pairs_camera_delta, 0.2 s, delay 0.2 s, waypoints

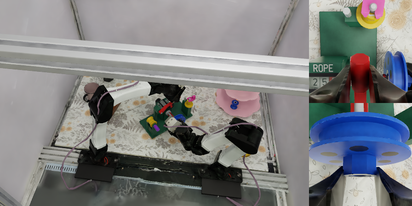R 133 122 1417, -28 -48 83, 69 -70 -18, 32. L 116 -25 1384, 59 13 80, 55 65 -52, 18. Camera 1262, 0 -62 -78

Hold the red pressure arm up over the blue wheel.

R: position x=-6 y=-6 z=+2 rotation rx=+0.5 ry=-0.6 rz=-0.4 grip=-32 | L: rotation rx=-0.5 ry=+0.3 rz=+0.4 grip=-18
